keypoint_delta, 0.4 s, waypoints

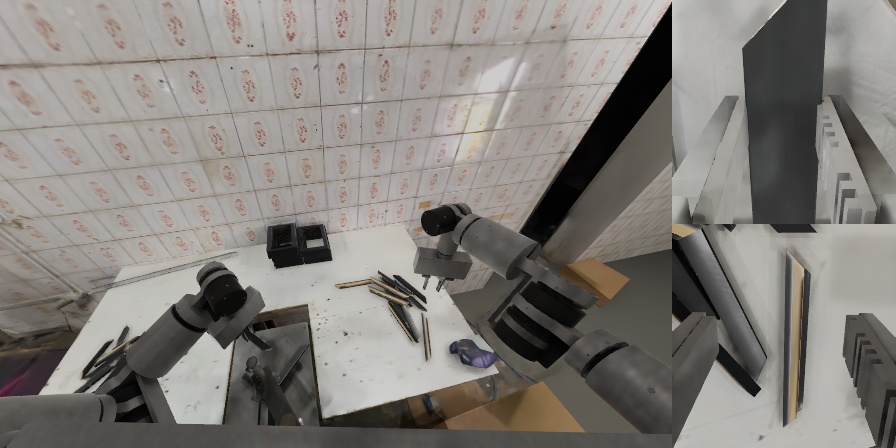R 302 654 448, -2 100 -6, 98 1 -18, 36. L -282 697 318, 0 100 1, 54 -1 84, 19. Base. Camera 795, -2 64 77, 100 2 0

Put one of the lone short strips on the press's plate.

R500500500505500499496500501 L501505502490501483510500515 B500499497
